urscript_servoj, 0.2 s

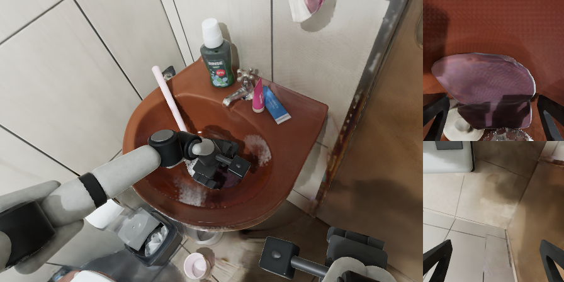R joints -55 73 -73 -140 -7 58 -58, 317 -193 82, 3 -2 -100, 100 -3 3, 89. L joints -33 16 -41 -59 -34 5 -64, 520 94 -119, 0 -25 -97, -98 21 -5, 89. Camera 262 -112 559, 43 35 -83, 35 -92 -20
servoj([-0.9630, 1.2754, -1.2819, -2.4514, -0.1263, 1.0206, -1.0192]) # right
rq_move(2) # right
servoj([-0.5691, 0.2867, -0.7189, -1.0282, -0.5895, 0.0823, -1.1116]) # left
rq_move(4) # left

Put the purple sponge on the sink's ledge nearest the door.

servoj([-0.5658, 0.2885, -0.7209, -1.0326, -0.5867, 0.0911, -1.1080]) # left
rq_move(19) # left
